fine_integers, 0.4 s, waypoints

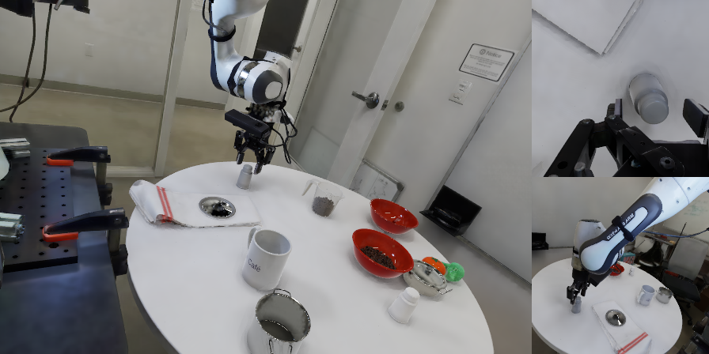R 629 236 69, 0 0 -100, -41 91 0, 67. Camera 123 -516 476, 56 72 -42, 83 -48 28
62933,23615,6890,6563,-30706,-7,6657

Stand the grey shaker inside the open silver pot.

62916,23687,6884,6598,-30702,36,2274
